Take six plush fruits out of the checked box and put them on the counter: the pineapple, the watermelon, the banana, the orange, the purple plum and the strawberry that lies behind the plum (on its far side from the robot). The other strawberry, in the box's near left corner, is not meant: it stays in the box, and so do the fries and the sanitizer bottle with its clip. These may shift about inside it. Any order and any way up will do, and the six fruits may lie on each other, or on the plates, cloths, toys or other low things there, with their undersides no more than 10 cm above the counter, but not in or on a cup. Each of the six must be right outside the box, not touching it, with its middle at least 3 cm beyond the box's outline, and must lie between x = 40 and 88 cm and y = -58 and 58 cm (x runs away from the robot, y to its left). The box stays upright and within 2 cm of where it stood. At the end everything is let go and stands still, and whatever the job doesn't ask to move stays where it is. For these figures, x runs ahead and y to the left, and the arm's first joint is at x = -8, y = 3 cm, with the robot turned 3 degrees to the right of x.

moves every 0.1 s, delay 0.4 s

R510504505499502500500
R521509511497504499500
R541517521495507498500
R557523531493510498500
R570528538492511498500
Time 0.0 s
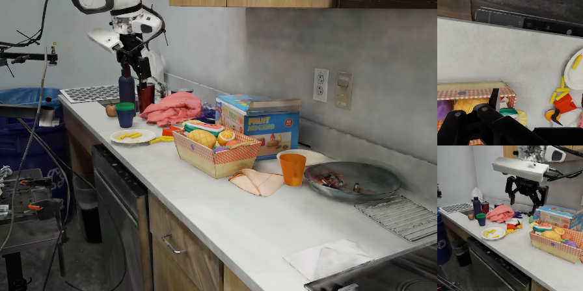C518 R438559583500595532437475574088e323470542

R578531541491512498500
R582533542490513498500
R583533541490514498500
R581531539491513498500
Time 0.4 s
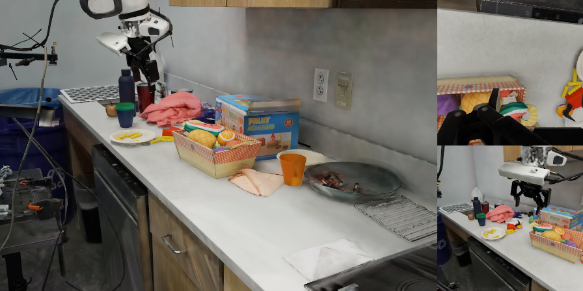C518 R447563587504596528442480579088e330471547

R579529536490512497500
R567523528491510497500
R555517522492508498500
R537509514495505498500
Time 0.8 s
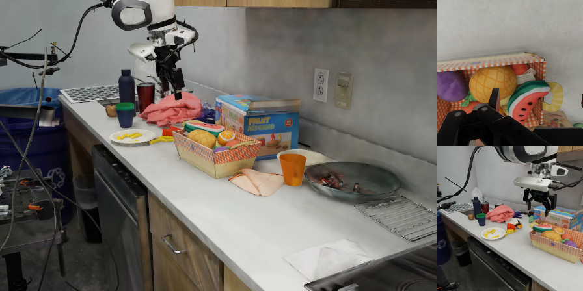C518 R467573599509598519452487587088e348475560

R523502506496503499500
R512498501497502500500
R506496499
R503496497
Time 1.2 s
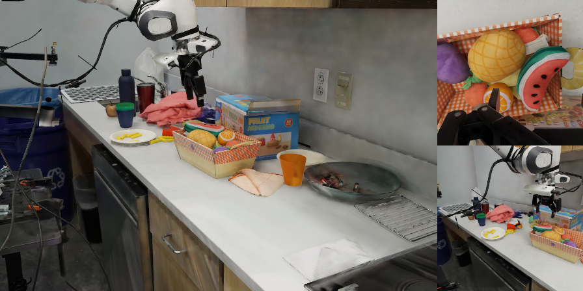C518 R485581608512599511460495592088e363484571

R502497497
R502498497
R502500498
R501501499
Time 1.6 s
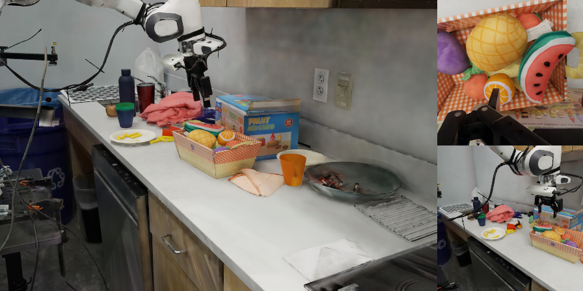C518 R488581609513599510461496592088e366486573

hold
hold
hold
hold
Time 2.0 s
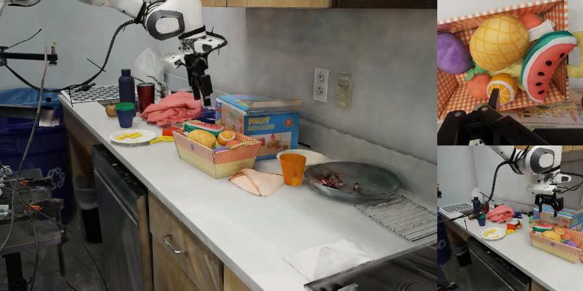C518 R488580608513599508462497592088e366487573

hold
R508511507502503502477
R516522513504507505477
R522537519507511508479
R527549523510513510490
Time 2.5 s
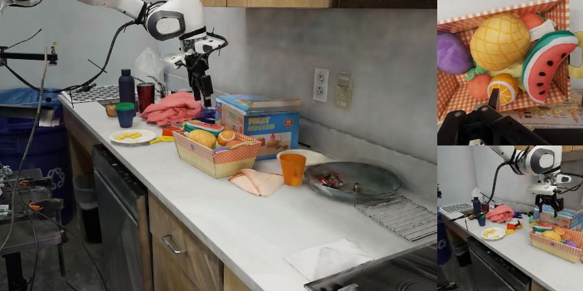C518 R489581608512599508462497592088e367487573

R524552521509510507500
R519550518507506505500
R512542516505503502500
R508534515505502500500
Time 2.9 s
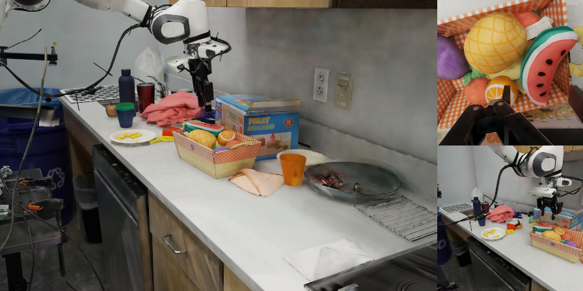C518 R491588611507599510470493595065e372492576

R504520511505502499500
R500509507505502499500
R500502505506502499500
R500498505506501499500
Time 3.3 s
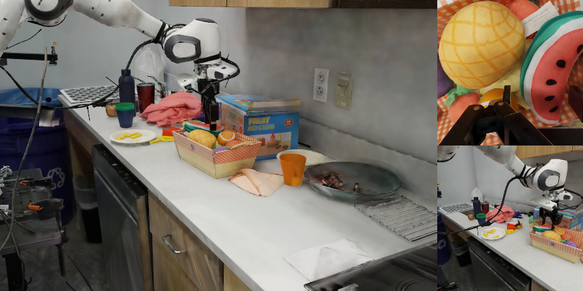C518 R494601613503599511475490596065e380501579

R500498505506501498500
R500498505505501498500
R499498506505501499500
R498499506505501499500
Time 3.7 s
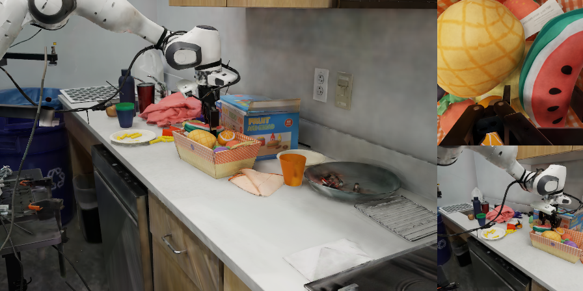C518 R494605614503599511475490596065e381503580

R498499504505501499500
R497499502503500499500
R496499500
R495497500
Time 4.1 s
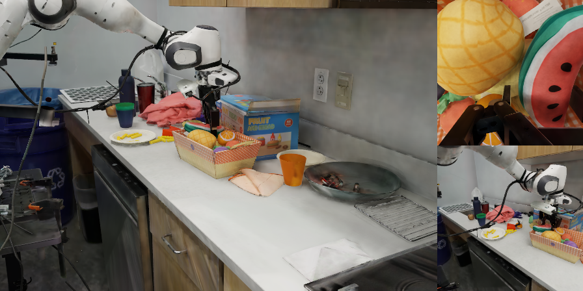C518 R495605614503599512476489596065e381503580

R496497500
R498498500
hold
hold
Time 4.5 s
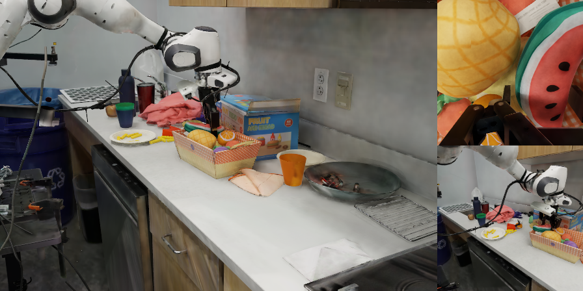C518 R495605615504599515476487596065e381502579

hold
hold
hold
hold
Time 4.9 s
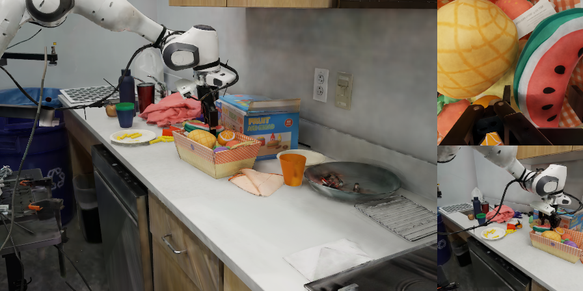C518 R494604615504599515476486596065e380501578

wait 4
R501501500500500500460
R501501500500500500460
R501501500500500500460
R501501500500500500460
R501501500500500500460
R501501500500500500460
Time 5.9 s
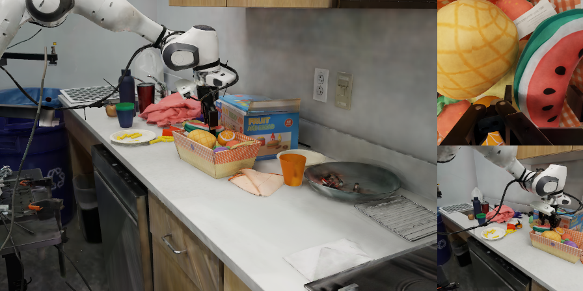C518 R494605615504599515476486596052e380501578

R499489497500500499460
R497477495
R491458491500500496490
R485440488500500495490
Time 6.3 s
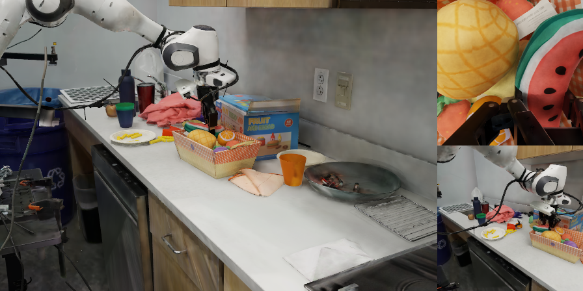C518 R494605615504599515476486596043e380501578

R463438494499500494490
R442443501497500494490
R420463512496499494490
R406480521495500494490
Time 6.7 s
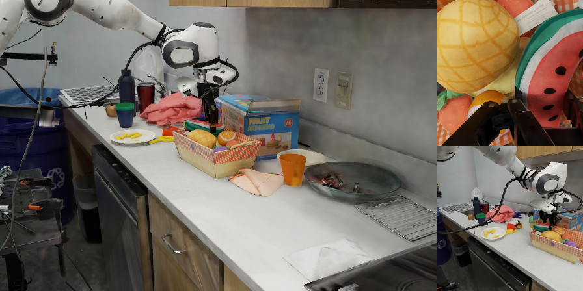C518 R495600615506598516476486596043e378499578

R399493525495500494490
R398498525495500494490
R405508521495500494490
R413516518496500493490
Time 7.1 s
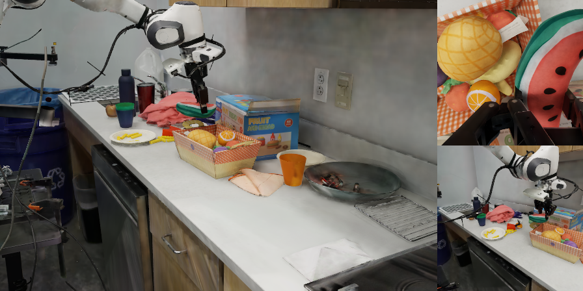C518 R485585618513598516474488596043e366487575

R436533510496500493490
R457548505497500493490
R480558500497500494490
R496564499497500494490
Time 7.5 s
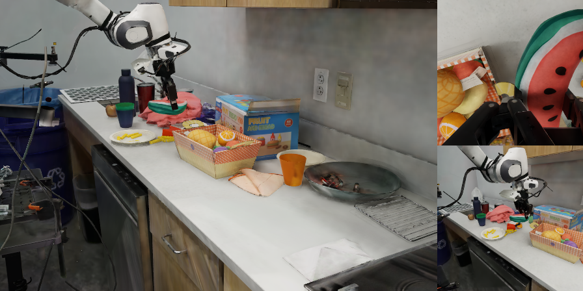C518 R457587631519598511472495596043e350478571

R504560500497500495490
R506554501497500496490
R505543502497500497490
R503534503498500498490
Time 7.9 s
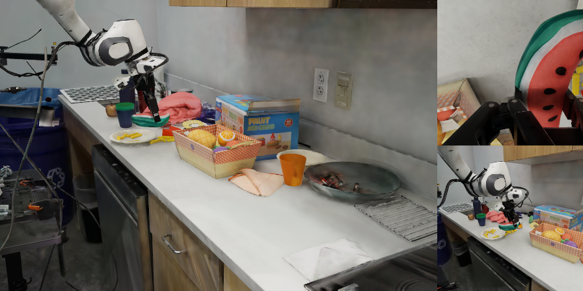C518 R446600633524597509471498596043e348477572

R500519502
R497508501
R497500501499501499528
R497497501499501499528
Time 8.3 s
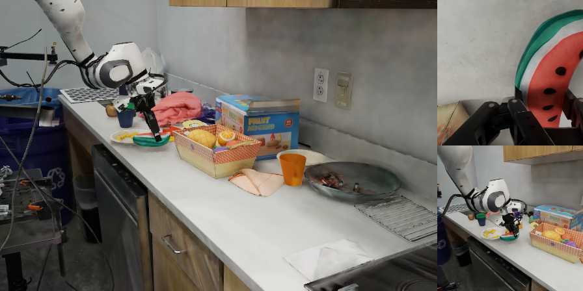C518 R447617632527596507471501596043e354482580

R497497501499500499528
R497497501499500499520
R498497500499500499511
R499497499
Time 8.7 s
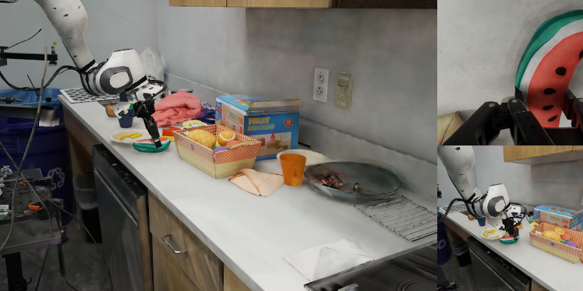C518 R447621632527596507471501596047e356484583

R499497499
R499497499
R499497499
R498498499
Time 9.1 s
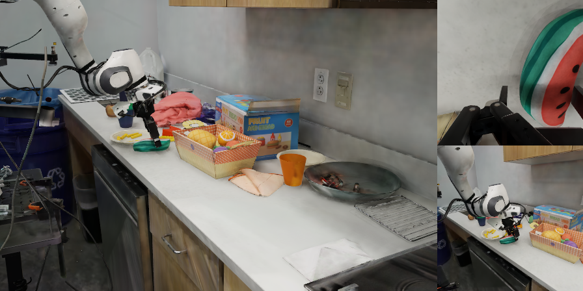C518 R446621632528596506471502596071e356484583

R498498499
R498498499
R498498499
R498498499
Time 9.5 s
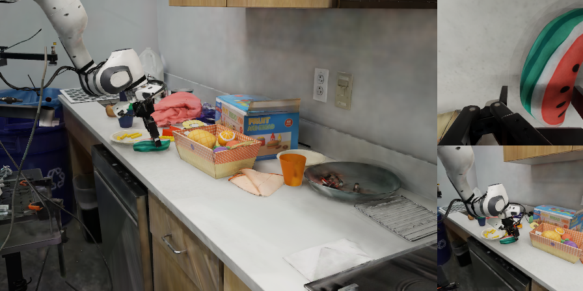C518 R446621632528596506471503596071e355484583

hold
hold
hold
hold
hold
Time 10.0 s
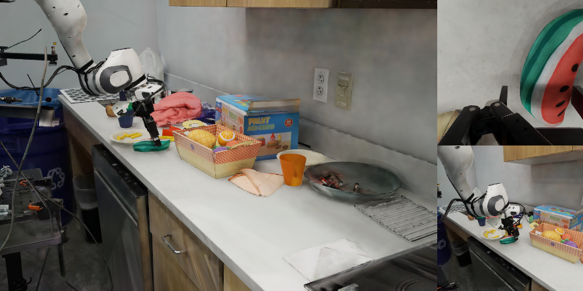C518 R446620632528596506471502596071e355484582

hold
R499488500
R497474500
R499451499499499500508
R501431496498498500508
R513421491495495500506
R525417487494493500500
R547435480492492500500
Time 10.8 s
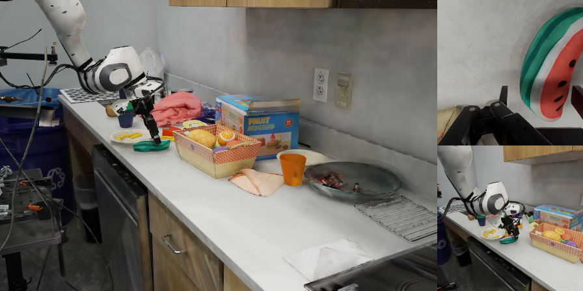C518 R446616632529596506470503595072e352481579

R564455475492491500500
R578479471492491500500
R586497471492491501500
R591509474492491501500
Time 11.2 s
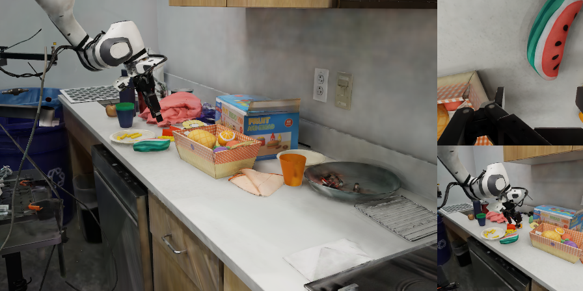C518 R450596630529596504467506594079e347476571

R594515478492491501500
R593517482493491501500
R590517485493491502500
R576515491495493502500
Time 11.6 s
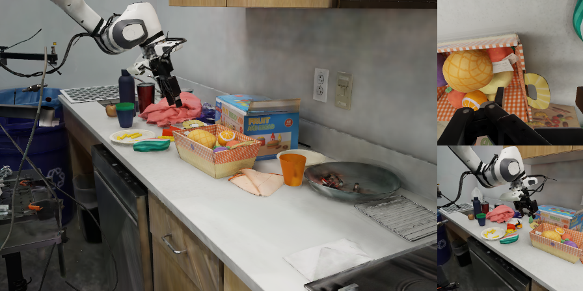C518 R468584618531595499460514591079e350477570

R562514497497494502500
R541514506499495502500
R525513511501496503500
R515512514502497503500
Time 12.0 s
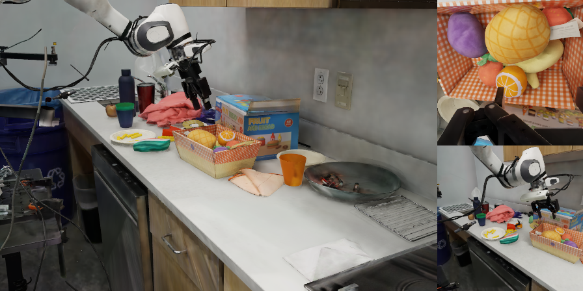C518 R492585607532595493454522586079e363485576

R510511513503498503500
R508510512503498503500
R507511510503498503500
R507509508502498502500
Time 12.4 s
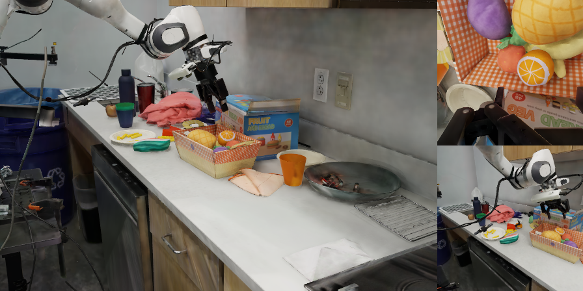C518 R502586604532594490451525584079e371492578

R506507505
R504503503
R502500502
R499497501
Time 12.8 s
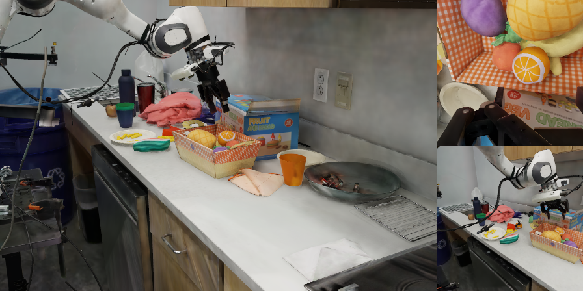C518 R503587606531595492450523583079e372493579

R498497500
R498498499
R497499499
R497499499
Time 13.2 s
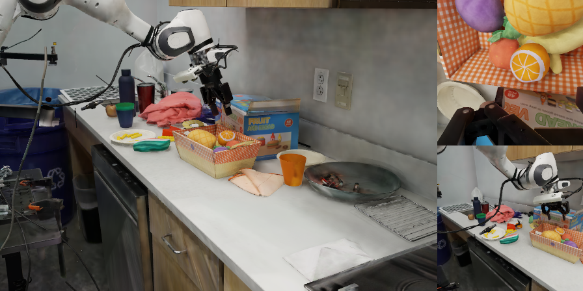C518 R505589608530595493449522583079e374496580

R497499499
R497499499
R497499499
R497499499
R501508498499501502500
R505517497498501503500
R508526496497501503500
R513534496497501503500
R516538496
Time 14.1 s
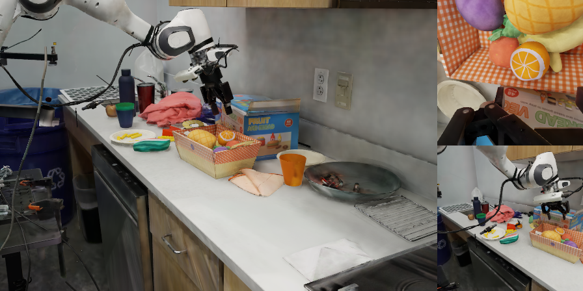C518 R505589608530595493449522583079e374496580

R517539497
R517535498
R518531500
R514520500
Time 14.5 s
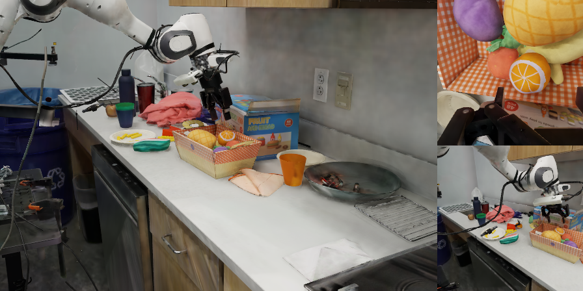C518 R504594606526596491449522583079e376498580

R510512500501499497500
R509506501501499497500
R508504502502499497500
R508504502502499497500
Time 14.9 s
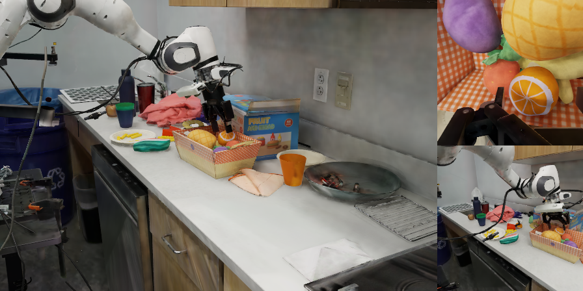C518 R505604604524597489449522583079e380502582

R507504502
R506504502
R506505502
R504505502
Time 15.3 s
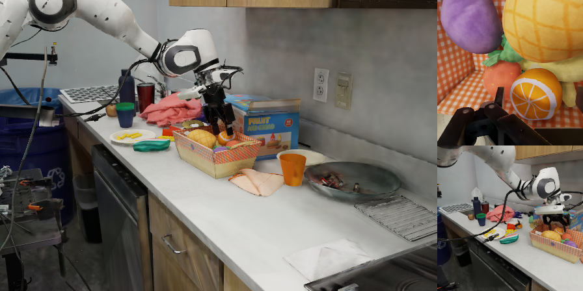C518 R506605604524596489449522583079e380503582

R503505501
R502503500
hold
hold
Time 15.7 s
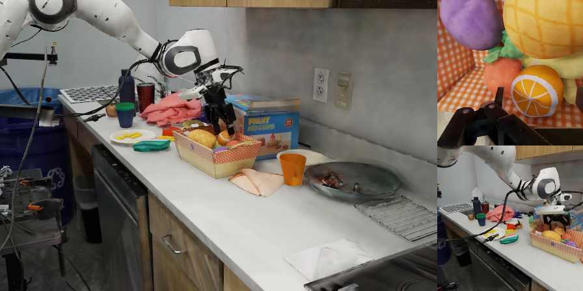C518 R507605604526596490449522583079e381503582

hold
hold
R500499501499500500460
R500499501499500500460
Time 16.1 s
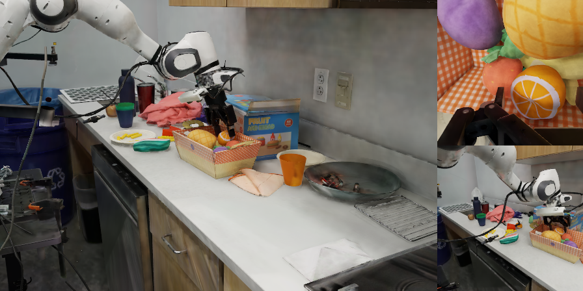C518 R507607604527596491449522583079e381504582

R500498501499500500460
R500498500499500500460
R500498500499500500460
R500499500499500500460
R496488501501500500460
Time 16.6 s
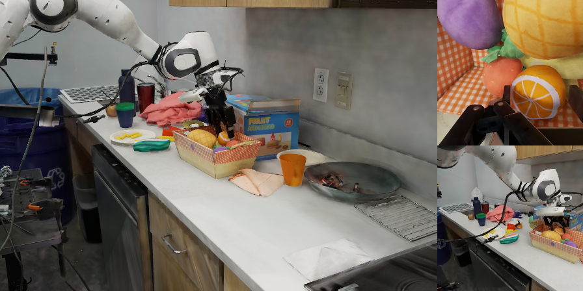C518 R508607604527596491449522583060e381504582

R491476501502500500460
R483458502504500500460
R474442502506499500490
R458437495506499501490
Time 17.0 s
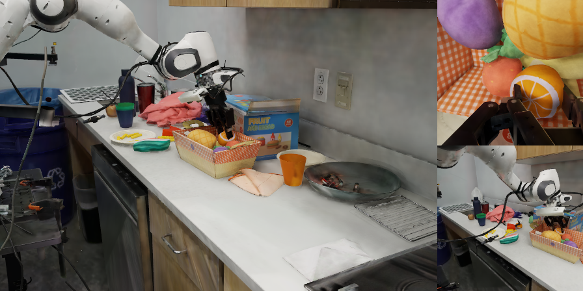C518 R508607604527596491449522583044e381504581

R443440486506499503490
R425460470504500505490
R413477457502500506490
R406492446500500506490
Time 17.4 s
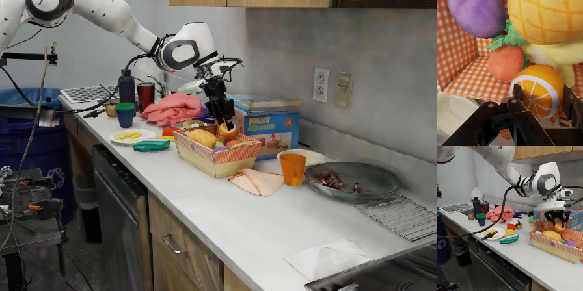C518 R508597605529595494449521583044e377499579

R404499442499499505490
R410512446499499504490
R416523451
R437540467500499502490
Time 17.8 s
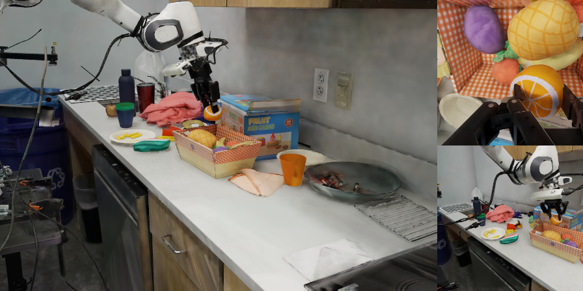C518 R493584599527596498449516584044e365486572

R456554479
R477563491499499501490
R493568498499499501490
R502563500
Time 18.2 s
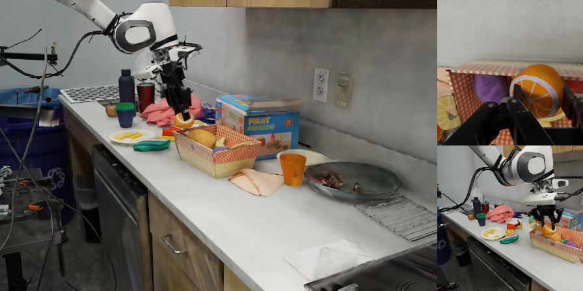C518 R471587584521598496448514584044e352476562

R506558502499500501490
R506547500
R506538500
R504522497
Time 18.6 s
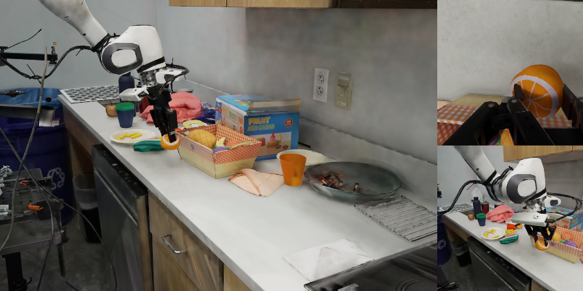C518 R463606581519598496447514584044e354478564

R501511495
R501503496501501499531
R501499497502501499531
R501499498502501499531
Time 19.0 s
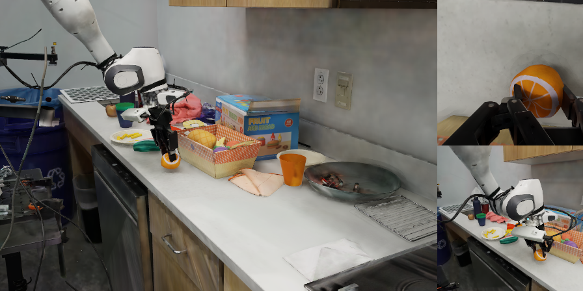C518 R462619581518598495447514583044e361482569

R500499498501500500523
R500500499501500500513
hold
hold
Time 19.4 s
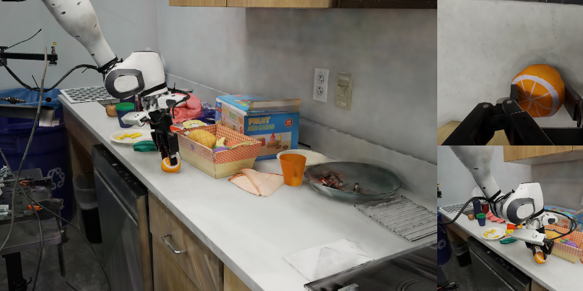C518 R463620580519598495447515583061e362483569

hold
hold
hold
hold
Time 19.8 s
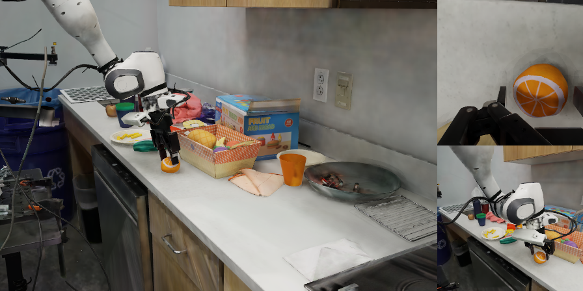C518 R463621580518598495447514584074e363483569

hold
R497487501
R495476501
R495454502502500500506
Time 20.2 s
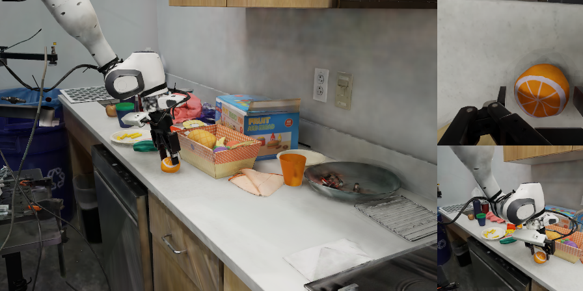C518 R463620580519598496447514584074e362482568

R494436502502500501506
R502423502505500503505
R510417501507499504500
R531430504508499505500
R549446506509499505500
R566471509508499505500
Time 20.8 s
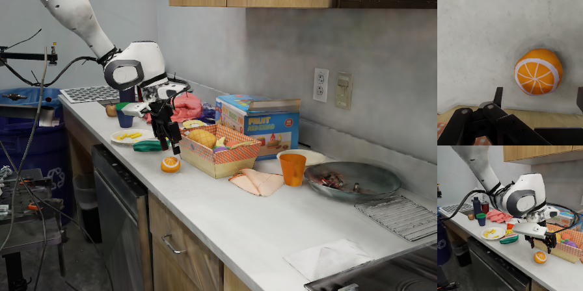C518 R464610582520598499447512584080e358480566

R577490512507498506500
R585509515506498506500
R590520518506498506500
R588529518506498506500
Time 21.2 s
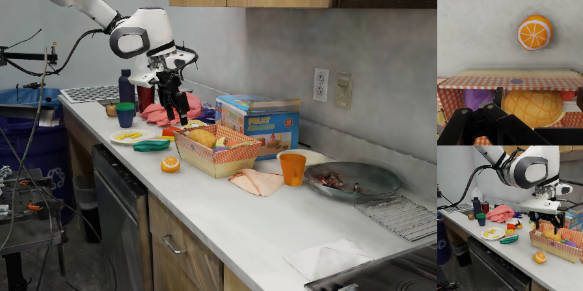C518 R474585584518598511446500584080e355478561

R585533517506498506500
R570532514504499505500
R556529511503499504500
R536521509501499503500
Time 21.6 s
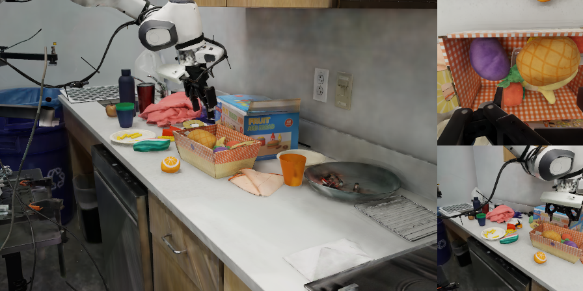C518 R493584587515597519446492584080e368486565

R521513507500499503500
R511506506
R505503505
R502503503
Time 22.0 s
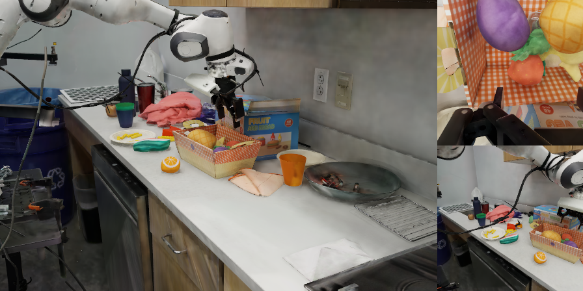C518 R511592589512596525446485583080e384501567

R501505502
R501506501
R501506500
R501504499
